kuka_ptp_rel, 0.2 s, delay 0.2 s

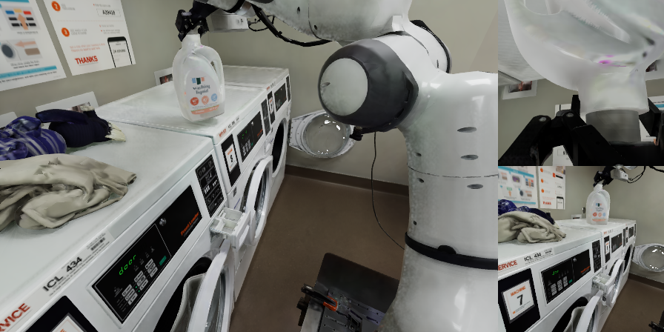R joints -25 22 -3 -62 15 133 -18, 748 -352 303, 75 -20 -63, 26 97 -1, 56. Camera 189 318 349, 39 -75 -53, -89 -46 0

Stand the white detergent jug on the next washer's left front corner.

PTP_REL {A1 0.06, A2 -0.21, A3 -0.03, A4 -1.36, A5 0.04, A6 0.84, A7 -0.01}
GRIP(16.2)
